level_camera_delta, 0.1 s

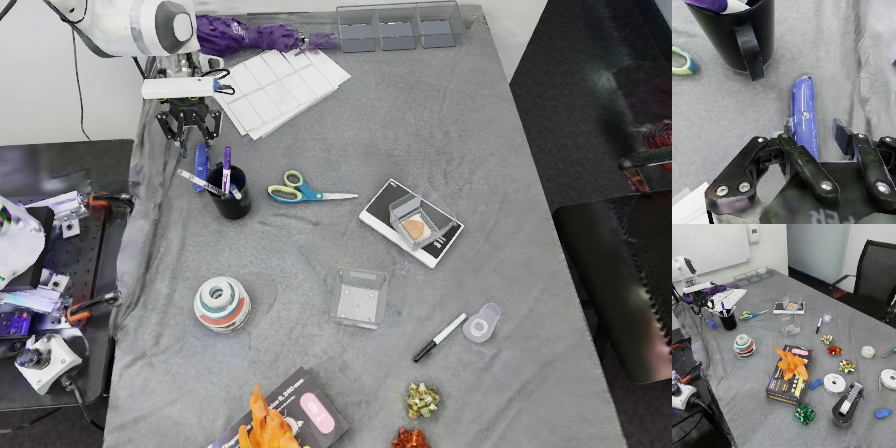R -313 849 608, 3 83 -56, -100 -2 -7, 50. Camera 894, 0 89 45, 100 0 0

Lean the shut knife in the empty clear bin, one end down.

R502523502500499499499
